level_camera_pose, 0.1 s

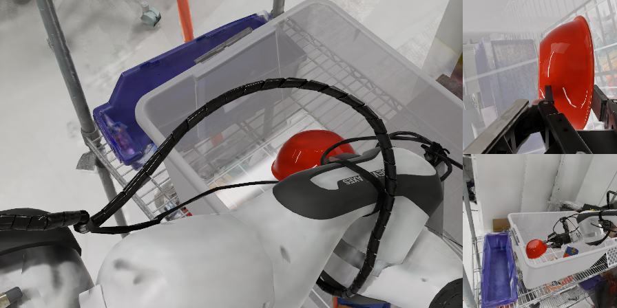R 166 808 498, -24 53 82, 15 85 -50, 42. Camera 907, 0 83 55, 100 0 0
R541702374476553582515585450042

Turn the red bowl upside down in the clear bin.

R539698370476562575517579441042
